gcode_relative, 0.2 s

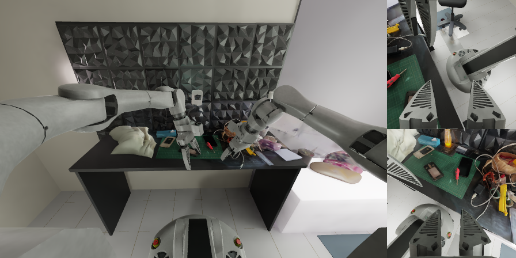R 331 -166 91, 37 21 -90, 49 -87 0, 65. L 309 18 83, -13 -26 -96, -90 44 0, 119. Base. Camera -241 25 553, 89 -1 -46, -1 -100 0

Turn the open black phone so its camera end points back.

T1 G91 G1 X0.0 Y0.0 Z0.0 A0.0 B0.0 C0.0 S65.1
M100 (base) 9.9 2.2 0.0
